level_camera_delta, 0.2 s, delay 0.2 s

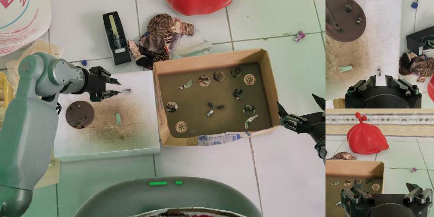R 350 1027 298, -20 59 78, 97 4 23, 97. L -125 1094 349, 47 87 16, -3 -17 98, 21. Camera 1253, 0 97 26, 100 0 0

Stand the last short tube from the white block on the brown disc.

L506511500489493484500
